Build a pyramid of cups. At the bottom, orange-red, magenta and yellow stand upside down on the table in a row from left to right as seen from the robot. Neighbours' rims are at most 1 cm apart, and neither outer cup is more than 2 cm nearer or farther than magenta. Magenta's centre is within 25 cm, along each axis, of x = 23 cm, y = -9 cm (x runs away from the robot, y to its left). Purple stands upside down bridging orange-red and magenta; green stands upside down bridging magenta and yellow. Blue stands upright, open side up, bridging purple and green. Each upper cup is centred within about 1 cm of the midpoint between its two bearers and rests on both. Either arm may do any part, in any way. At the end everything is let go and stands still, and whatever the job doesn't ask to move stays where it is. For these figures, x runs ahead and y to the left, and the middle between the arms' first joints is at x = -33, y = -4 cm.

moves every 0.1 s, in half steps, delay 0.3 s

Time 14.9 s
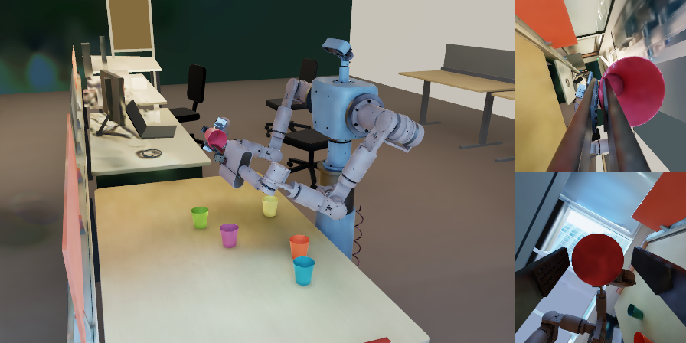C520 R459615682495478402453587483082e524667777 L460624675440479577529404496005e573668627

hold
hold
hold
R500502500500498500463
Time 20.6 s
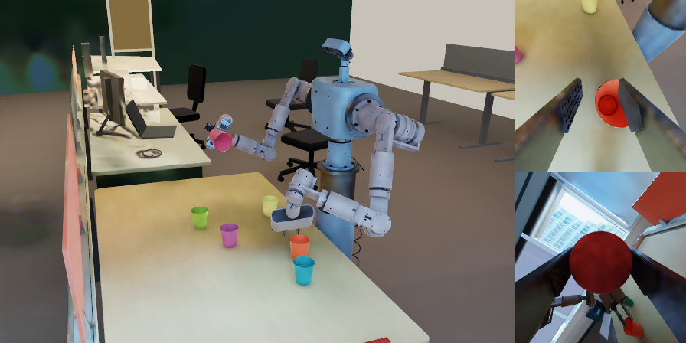C520 R471623676508496400440580492063e516666784 L534701646503572569599487509044e599658578

R627694478556456563490e484486496
R606700513555454565490e484484498
R577692541551454563490e485486501
R548676562548456560490e484486503
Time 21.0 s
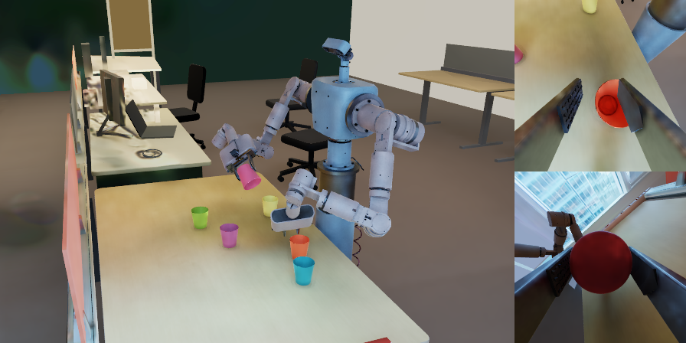C520 R499660665528542414413549496063e513663783 L534701646503572569599487509044e599658578

R521650571544462554490e484486503
R503618569537468543490e487488502
R492582557527474531490e489490500
R491544535517486519490e493494502
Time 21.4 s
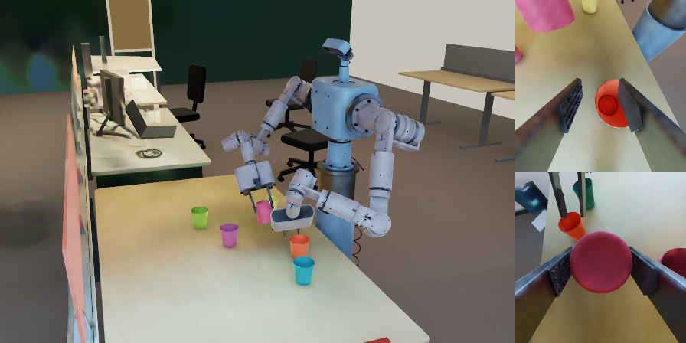C520 R511698677523581445403511476063e510660783 L534701646503572569599487509044e599658578

R495516513505496508490e497498501
hold
hold
hold
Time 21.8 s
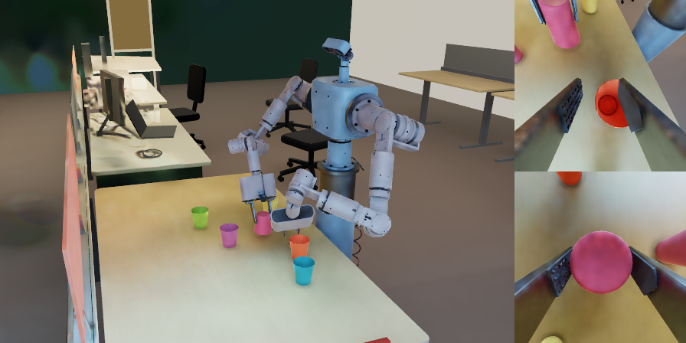C520 R510709685515590459406500465063e508659784 L534701646503572569599487509044e599658578

hold
R502508501 L501508498
R502514501 L501516496
R501516503503500499490 L501518496
R501512503 L501512498
R500508500 L500512500
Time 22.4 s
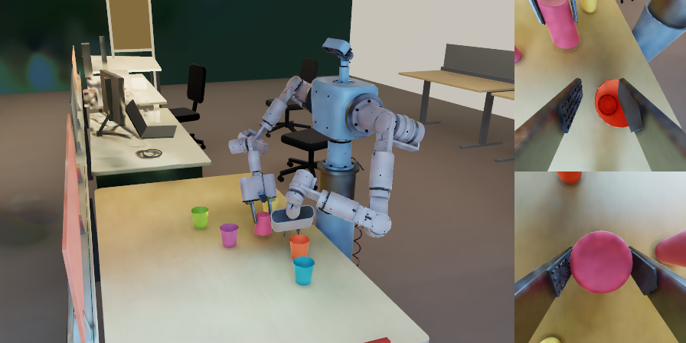C520 R510710684515590459406499465063e508659784 L535702645503572569599487509044e599659578

R501506498 L500514500
R500506500 L500512500
R500504500 L500510500
R500504500 L500510500
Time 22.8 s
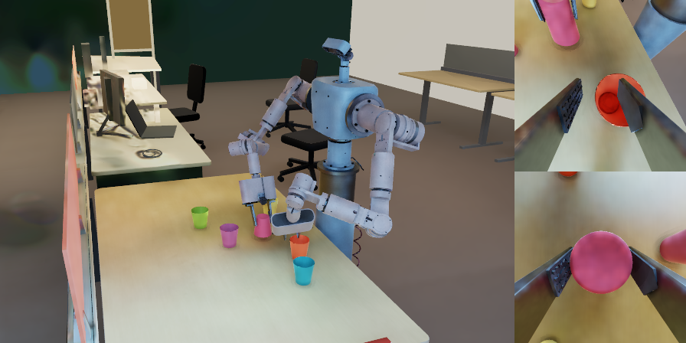C520 R509713685515590460406500465063e509659784 L535705645503573569599487509044e600659579

R500504500 L500510500
R500504500e492496505 L500510500
R500504500e492496505 L500508500
L499506502e498494493
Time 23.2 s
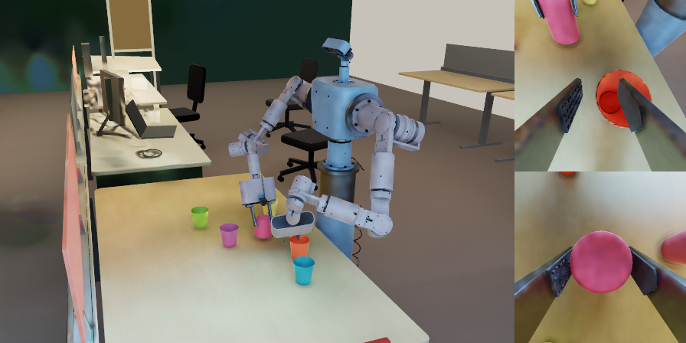C520 R510713685515590460406500465063e509659784 L535707644503573569599487509044e600660579

R500504500 L499506502e498492493
L501506498
L500504500
R500502500 L500504500
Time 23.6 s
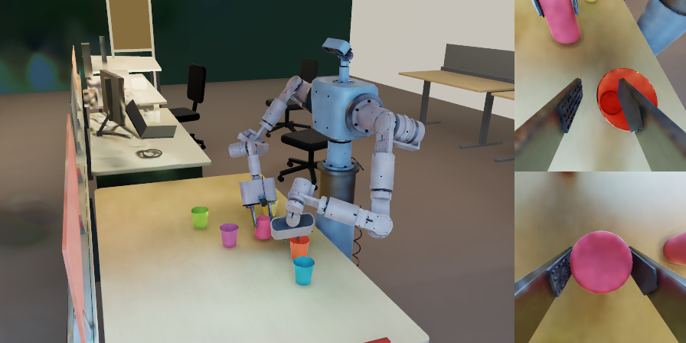C520 R510714685515590460406500465063e508659784 L535709645503573569599487509044e600660579

L500506500
R500502500 L500506500
R500504500 L500504500
L500504500
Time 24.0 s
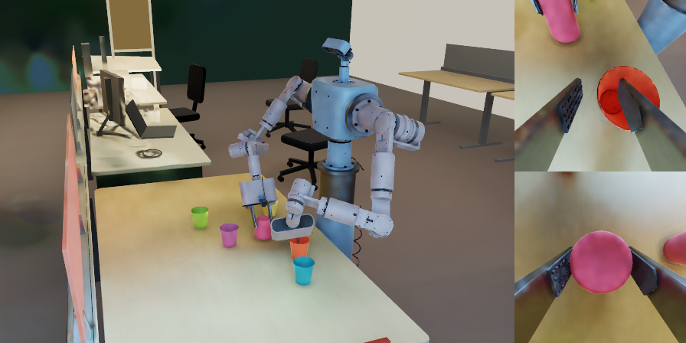C520 R510714685515590460406500465063e508659784 L534710645503573569599488509044e601660579

L500504500
R499502502 L500506500
R499504502e492496505 L500506500
Re492494505 L499504502
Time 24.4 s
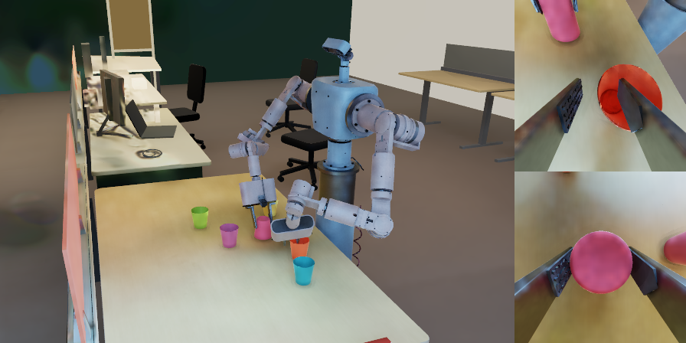C520 R510715685515590460406500465063e508659785 L535711644503573569599487509044e601660579

hold
hold
hold
hold
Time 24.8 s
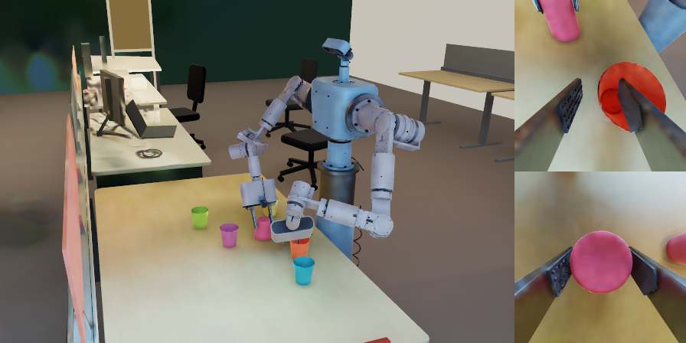C520 R510715685515590460406500465063e507659785 L534711645503573569599487509044e601660579

R500502500
R500504500
R500506500
R500506500
R500500500
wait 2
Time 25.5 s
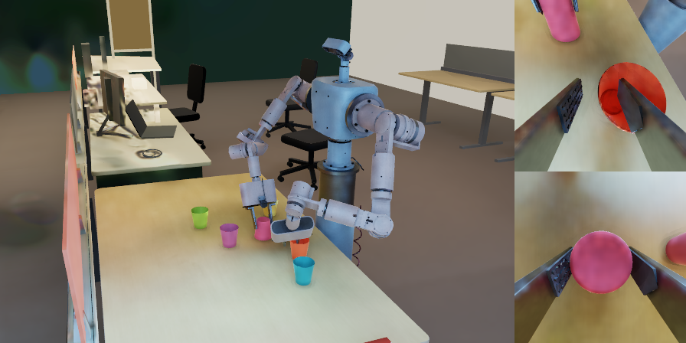C520 R510715684515590459406500465063e507659785 L534711645503573569599487509044e601660579

hold
R500502500500500500514 L501500498500500500460
R500502500500500500510 L500500500500500500460
L500500500500500500482
L500500500500500500493
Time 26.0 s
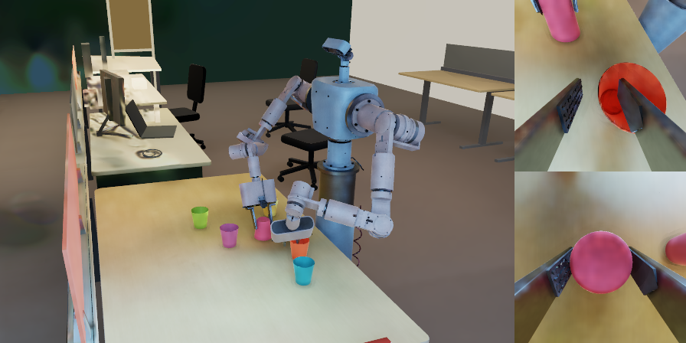C520 R510716684515590459406500465070e507659785 L534711645503573569599487509018e601660579

L500500500500500500493
L500500500500500500493
R500476500 L498478499
R499450497 L498456499503500499493
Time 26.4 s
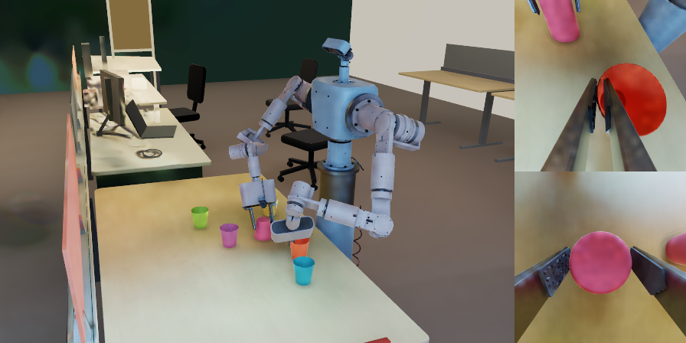C520 R510716685515590459406500465074e507658785 L534711645503572569599487509008e601660579

R494436494496504494500 L492444497514492497493
R493432491491508490500 L488440498526484492493
R491432488487512483500 L484442496529482491493
R488436487485518476500 L483442494529482491493
R484438486484520475500 L479442492529480489493
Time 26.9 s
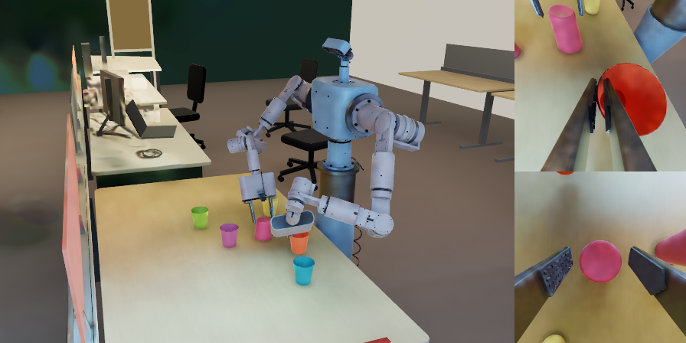C520 R509704684518588457405503468074e505656785 L533701645501565576598483513008e601658578

R485438484482518474500 L477444494529480489493
R483440481482520472500 L475446493529482491493
R482440481484520473500 L471446492529482491493
R482442481484518475500 L467446490529482491493
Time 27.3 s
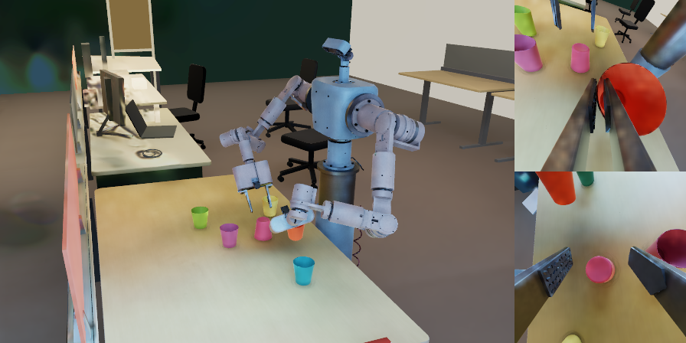C520 R507690681527578444404518479074e504657786 L529689644493547588594473522008e603658577

R480442478482518474500 L467448490529482491493
R478444477482520472500 L465450491529482491493
R477446475484520473500 L463450491529482491493
R477448475484520475500 L462452488529482491493
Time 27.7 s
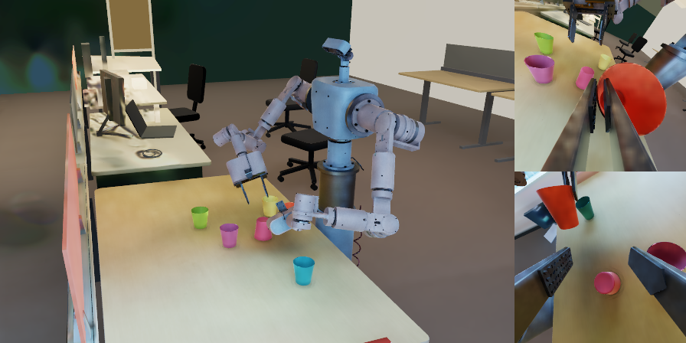C520 R503678676532564431407535490074e505659787 L523677641484529594588461527008e604659578

R475446474482520474500 L460452488529482491493
R475448474482518474500 L458452487529480489493
R476448472482518474500 L456454486529480491493
R475450470482520472500 L456456486529482491493
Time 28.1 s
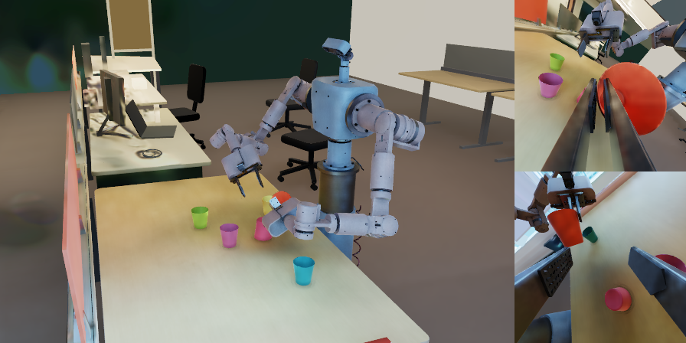C520 R498666671532549419415552498074e508661787 L515667639472510596581449529007e604661580

R474450471484520473500 L455456488529482491493
R474452471484518473500 L454456487531482492493
R473452469482518474500 L454458485531482492493
R473452469482520474500 L454460485529482491493
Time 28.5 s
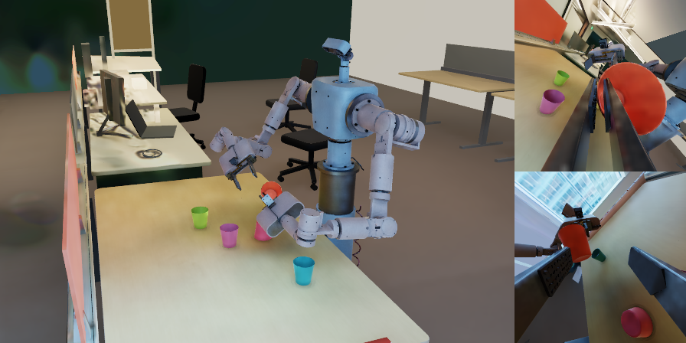C520 R492655665527532409427568502074e513663784 L505657636459492591573437528007e604665585

R473454469482520472500e521506490 L454460485529482491493
R473456469482518472500e515504493 L452458485529482491493
R470456470484518475500 L450460484529482491493
R471456468484518475500 L450462484528482493493
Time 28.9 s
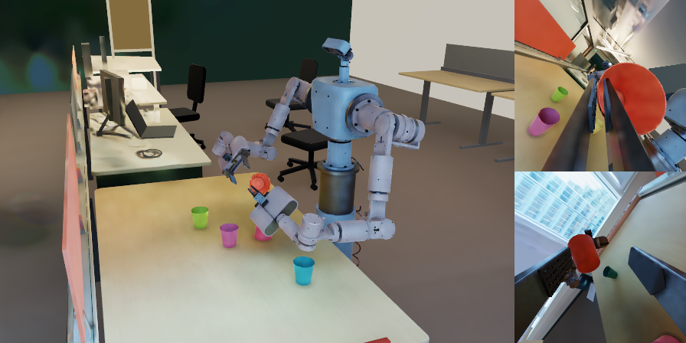C520 R486644658517514403443582502074e519664779 L495649633446476581565427522007e605669590

R471456468482518474500 L450462486528482493493
R471456468482520474500e523502485 L450462484529482491493
R472458466482520472500e516500491 L450464484529482491493
R480468474486514480500 L460470488524484494493
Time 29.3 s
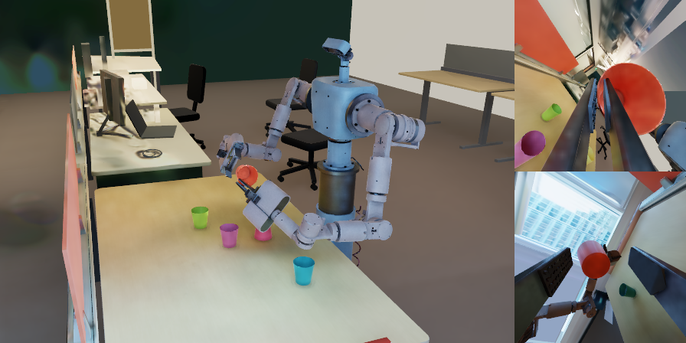C520 R479635652505500400459591497074e523665775 L484640629434464566557419514007e604673597

R482476481490512486500 L469478493518488496493
R491486488495506492500e498498499 L484490496510494497493
R499496497e488500510 L497496501
hold
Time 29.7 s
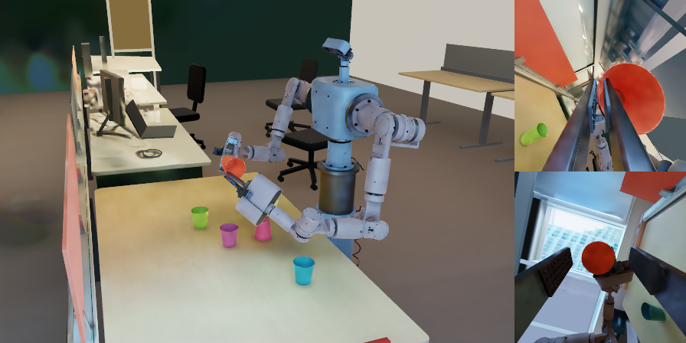C520 R474628646492489401474596491074e527665773 L475633625425457550552415506007e604675603

hold
hold
R501482485500500500509 L499488515
R504466472500498500509 L496476528
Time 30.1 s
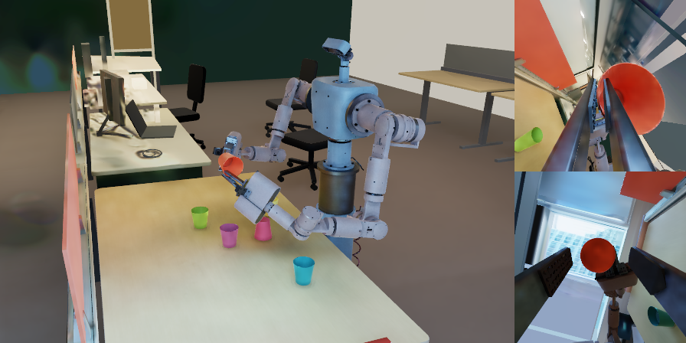C520 R474628646492488401475596491074e527664772 L474633625424457549552415505007e604676605

R506466470e467480497 L495476530
R508474473e464484506 L495482526
R503488486 L497490514
R501496496 L499498504
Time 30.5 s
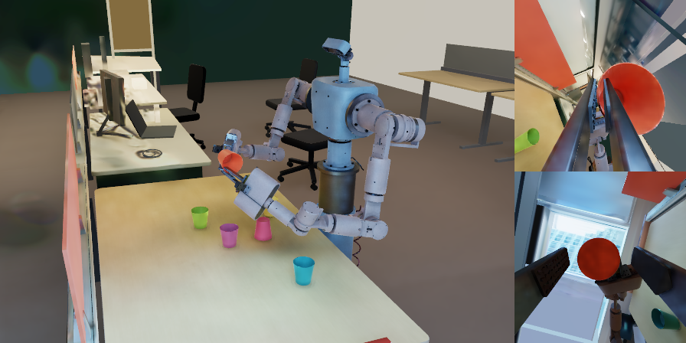C520 R475623641492488401476597490082e525662771 L474629630424457549551414505007e604676605

hold
hold
R500500500500500500464
R500500500500500500464
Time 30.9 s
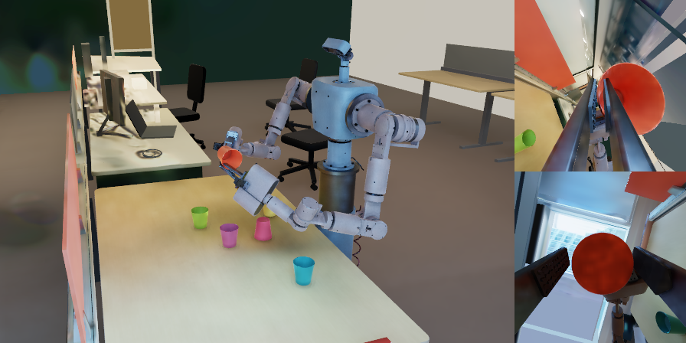C520 R475621639493488401475596491082e521661771 L473628631424457549552414505007e603676605

R500500500500500500483
R500500500500500500483
R500500500500500500483
hold
